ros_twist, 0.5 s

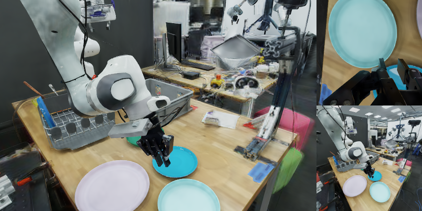R 508 -142 113, 14 -34 -93, -36 86 -37, 26. Camera 238 -531 540, 50 75 -43, 81 -58 -5

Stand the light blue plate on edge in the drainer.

twist: {linear: {x: -0.038, y: -0.017, z: -0.086}, angular: {x: 0.00, y: 0.00, z: 0.00}}
gripper: {position: 0.026}
